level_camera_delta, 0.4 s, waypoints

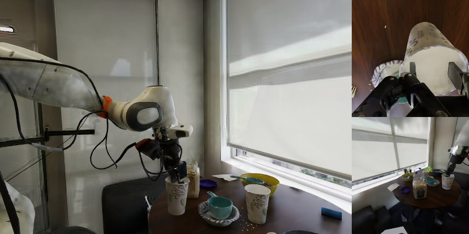R 3 274 685, 19 98 11, -50 0 87, 50. Camera 424, 0 6 100, 100 1 0

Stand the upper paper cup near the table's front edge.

R486524505503500497501
